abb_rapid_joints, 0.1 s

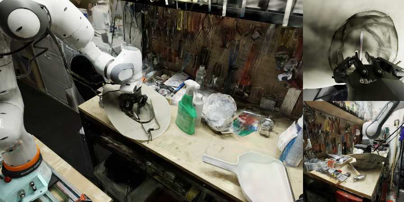R joints -29 8 15 -135 -5 144 106, 494 -121 28, 0 0 -100, 89 -45 0, 35. Camera -127 -695 693, 65 49 -58, 60 -80 0
MoveAbsJ [-28.7,8.0,14.7,-135.4,-5.1,144.3,106.0], vmax, fine, tool0;
g_MoveTo 35.4;

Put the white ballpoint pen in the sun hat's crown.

MoveAbsJ [-28.7,7.4,14.6,-135.6,-5.1,144.1,106.1], vmax, fine, tool0;
g_MoveTo 35.0;
